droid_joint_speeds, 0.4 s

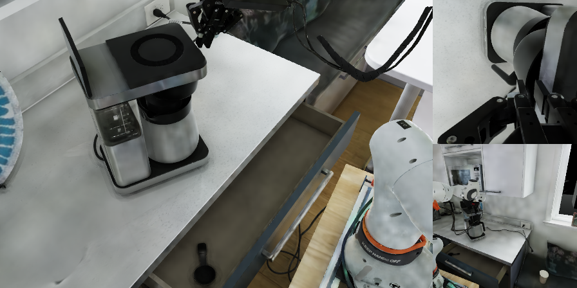R joints 44 -32 -49 -123 -11 117 32, 512 -74 513, 27 22 -94, 50 80 33, 16. Camera 96 567 1057, 33 -56 -76, -86 -51 0

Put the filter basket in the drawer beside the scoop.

[-0.01, 0.00, -0.01, -0.06, 0.00, 0.06, -0.01, 0.82]
